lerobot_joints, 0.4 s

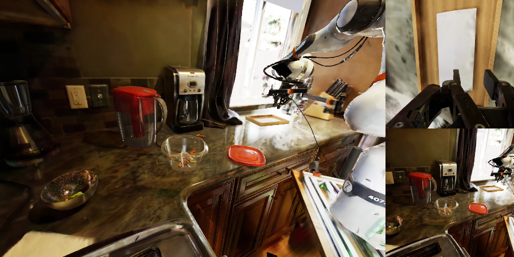R joints -84 24 8 -101 8 140 -122, 694 180 134, 21 17 -96, -75 -61 -27, 37. Camera -507 375 363, 88 31 -37, 35 -94 4
{"j1.pos": -83.9, "j2.pos": 24.1, "j3.pos": 7.7, "j4.pos": -101.0, "j5.pos": 8.0, "j6.pos": 140.0, "j7.pos": -122.3, "grip.pos": 42}

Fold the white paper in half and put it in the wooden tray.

{"j1.pos": -84.1, "j2.pos": 22.9, "j3.pos": 7.7, "j4.pos": -102.7, "j5.pos": 8.1, "j6.pos": 139.7, "j7.pos": -122.4, "grip.pos": 42}
